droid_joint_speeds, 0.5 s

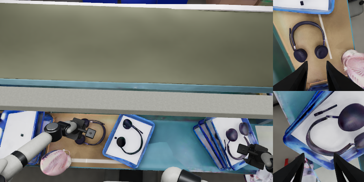R joints -47 107 -76 -78 17 -34 -41, 195 -589 263, 24 13 -96, 92 -36 18, 48. L joints -76 86 -94 -120 -1 4 -54, 290 255 244, -3 -16 -99, -95 30 -2, 30. Camera 61 -23 1298, 42 -1 -91, 2 -100 1

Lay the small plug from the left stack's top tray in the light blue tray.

[0.02, -0.01, 0.01, 0.04, 0.00, -0.04, -0.01, 0.45, 0.15, 0.15, 0.22, 0.72, -0.04, -0.69, -0.09, 0.66]
